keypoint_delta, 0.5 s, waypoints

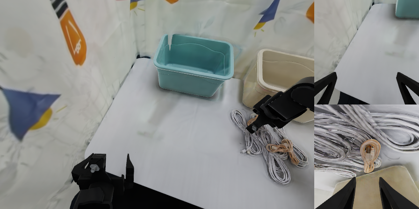R 418 494 235, 33 92 23, -58 0 82, 37. L -139 437 71, -7 53 85, 99 12 1, 99. Base. Camera 557, 0 86 50, 100 0 0

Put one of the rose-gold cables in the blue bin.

R499521499502499496496500503 L500500500500500500500500500 B500500500
